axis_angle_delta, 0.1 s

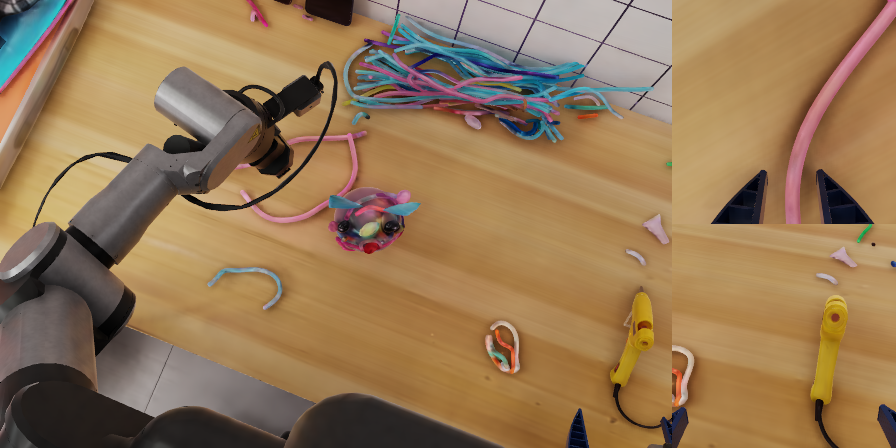R 243 -317 141, 78 22 -58, 26 -96 -1, 102. L 471 254 20, 27 -14 -95, -48 -88 -1, 27. Camera 122 25 1164, 23 9 -97, 36 -93 0

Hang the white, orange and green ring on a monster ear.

left position: 0.0 0.0 0.0; rotation: -0.41 0.65 0.65 0.1; gripper: 3.0
